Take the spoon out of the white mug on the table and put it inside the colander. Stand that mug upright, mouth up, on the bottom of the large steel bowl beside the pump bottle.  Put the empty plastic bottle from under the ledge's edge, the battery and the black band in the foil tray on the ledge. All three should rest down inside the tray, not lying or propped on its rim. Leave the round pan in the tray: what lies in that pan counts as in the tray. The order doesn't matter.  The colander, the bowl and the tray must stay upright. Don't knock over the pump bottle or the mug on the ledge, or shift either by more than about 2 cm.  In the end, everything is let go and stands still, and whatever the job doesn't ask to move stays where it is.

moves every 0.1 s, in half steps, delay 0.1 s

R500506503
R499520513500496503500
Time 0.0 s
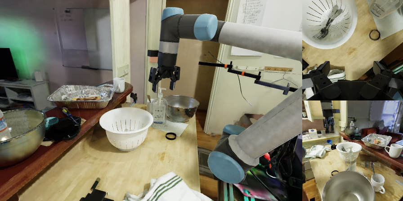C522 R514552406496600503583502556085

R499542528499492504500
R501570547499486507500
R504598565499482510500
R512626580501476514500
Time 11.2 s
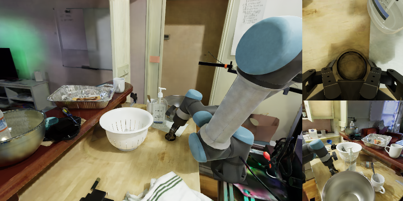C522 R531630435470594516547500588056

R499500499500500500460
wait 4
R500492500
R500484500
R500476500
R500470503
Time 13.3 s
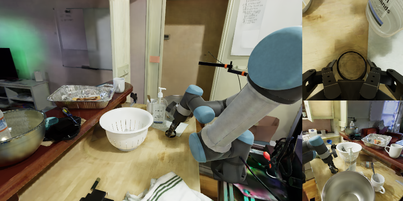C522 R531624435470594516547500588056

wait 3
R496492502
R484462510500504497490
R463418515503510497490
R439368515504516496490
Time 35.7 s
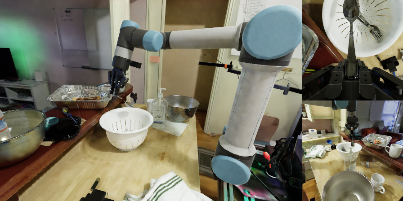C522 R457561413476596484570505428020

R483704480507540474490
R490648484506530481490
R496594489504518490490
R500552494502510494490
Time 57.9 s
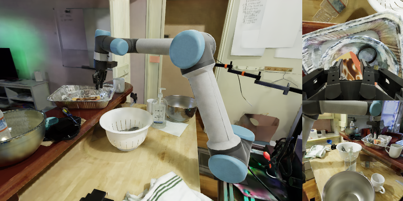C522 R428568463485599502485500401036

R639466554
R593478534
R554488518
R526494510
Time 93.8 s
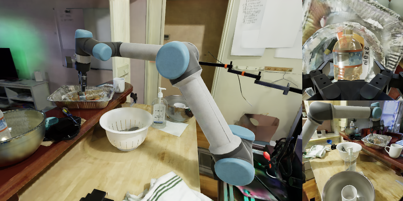C522 R401569457478596515452476584085

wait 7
R532460491
R596382467
R630344452
R618362457
R587400468
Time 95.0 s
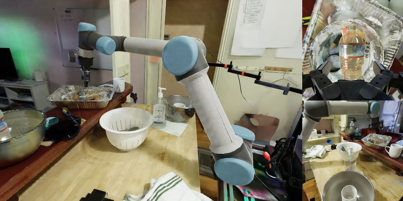C522 R409559454478596515452475584085

R553444480
R526472488
R514488493
R507494495
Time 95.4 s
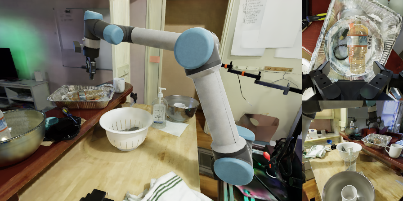C522 R417549451478596515452475584085

R504498498
hold
hold
hold
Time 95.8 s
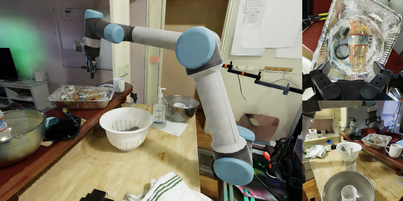C522 R418549451478596515452476584085

hold
hold
hold
hold
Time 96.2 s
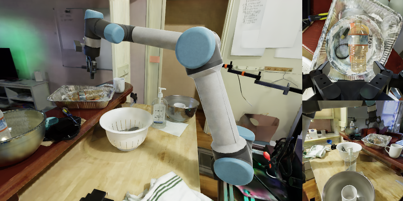C522 R418549451478596515452476584085

hold
hold
hold
hold
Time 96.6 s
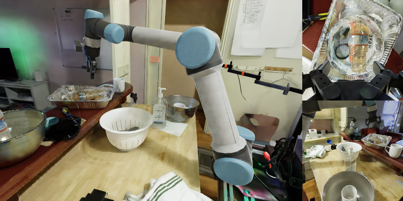C522 R418549451478596515452476584085

hold
hold
hold
hold
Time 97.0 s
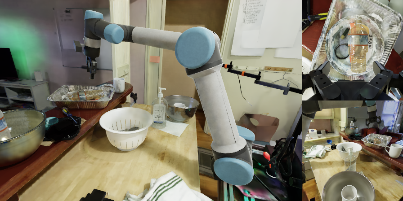C522 R418549451478596515452476584085

done
